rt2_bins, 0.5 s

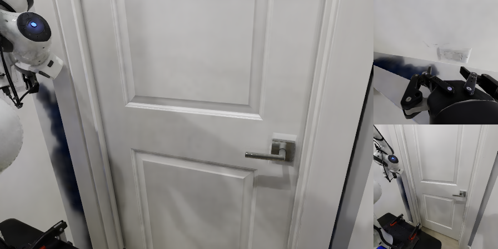R 451 448 493, 36 82 -45, 18 42 89, 85. Camera -91 -412 657, 83 40 -39, 42 -91 -3

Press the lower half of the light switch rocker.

0 128 128 128 128 128 128 0
